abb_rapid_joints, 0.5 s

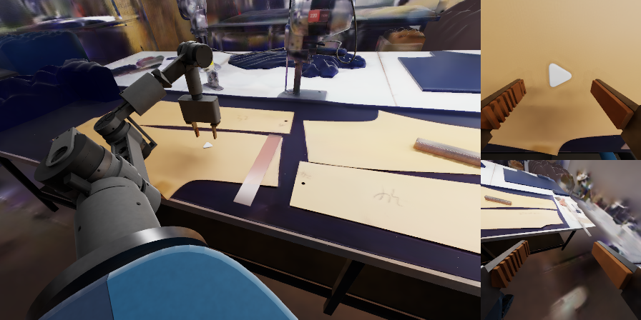R joints 82 1 -110 94 101 3, 337 -488 393, 90 0 -44, 14 -95 29, 68. L joints -25 9 -74 -88 109 -29, 345 700 59, 1 -1 -100, 60 -80 1, 68. Base. Head 54 42. Camera 81 44 486, 41 66 -64, 81 -58 -8
T_ROB_R: MoveAbsJ [81.7,0.9,-110.3,94.2,101.3,2.8], vmax, fine, tool0;
T_ROB_R: g_MoveTo 68.0;
T_ROB_L: MoveAbsJ [-24.8,9.0,-73.7,-87.9,108.6,-28.9], vmax, fine, tool0;
T_ROB_L: g_MoveTo 68.0;
Set_base [0.0,0.0,0.0];
Set_head [53.9,41.9];

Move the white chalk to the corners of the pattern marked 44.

T_ROB_L: MoveAbsJ [-22.4,8.3,-75.0,-87.9,106.5,-29.2], vmax, fine, tool0;
T_ROB_L: g_MoveTo 58.6;
Set_head [53.7,42.0];
